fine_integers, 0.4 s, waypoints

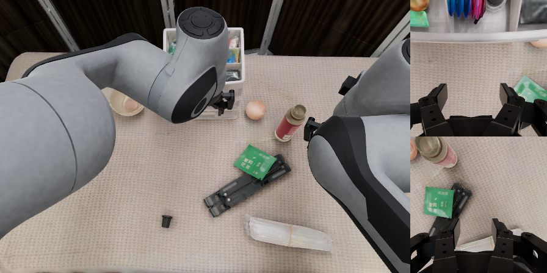R 327 -307 248, 0 0 -100, -54 -84 0, 40. L 471 -54 182, 5 -1 -100, -5 -100 0, 65. Camera 140 -47 839, 37 -1 -93, -5 -100 -1
32703,-30679,24753,-30132,8826,65,3978,47053,-5436,18244,31353,-735,842,6530

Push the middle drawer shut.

32701,-30706,24752,-30160,8802,-25,3992,46451,-5072,18626,31400,-653,1040,6530
